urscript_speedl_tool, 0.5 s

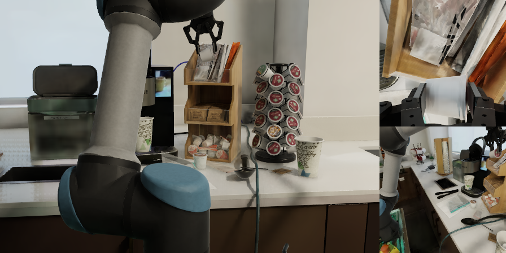R 56 -2 1366, 15 97 17, 99 -15 -4, 41. Camera 383, 0 19 98, 100 0 0

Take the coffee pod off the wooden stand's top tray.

speedl(in_tool([-0.175, -0.013, 0.040, 0.33, -0.01, -1.03]), a=5)
rq_move(254)
